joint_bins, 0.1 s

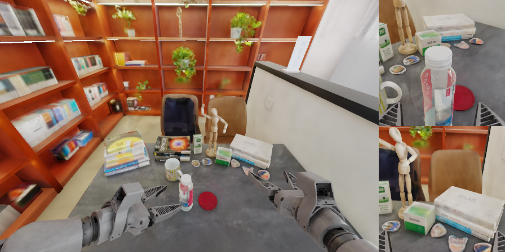R joints -144 3 10 -166 5 -25 6, 212 -263 228, 92 0 -38, 1 -100 2, 119. L joints 142 53 -25 -150 -34 16 -12, 166 89 158, 58 -64 -50, -74 -67 1, 85. Base. Camera -113 25 649, 84 -1 -55, 0 -100 0

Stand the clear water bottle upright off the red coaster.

128 128 128 128 128 128 128 253 113 135 142 131 125 132 136 183 128 128 128
